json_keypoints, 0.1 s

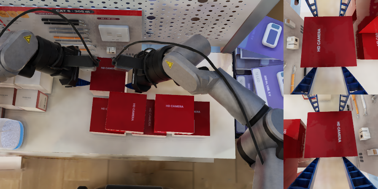R 434 43 83, 1 56 -83, 100 -3 -1, 51. L 437 169 82, -2 -55 -84, -100 2 0, 51. Camera 198 -8 994, 19 1 -98, 4 -100 0
{"right": {"points": [432.6, -24.1, 182.7, 398.8, 43.8, 83.2, 469.6, 41.4, 82.8]}, "left": {"points": [439.4, 235.1, 182.3, 402.2, 170.1, 82.1, 472.8, 168.5, 81.8]}}

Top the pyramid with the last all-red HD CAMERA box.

{"right": {"points": [431.9, -19.2, 223.9, 398.6, 50.7, 125.7, 468.6, 48.7, 125.5]}, "left": {"points": [439.2, 227.4, 223.4, 402.4, 160.7, 124.4, 472.1, 158.5, 124.5]}}
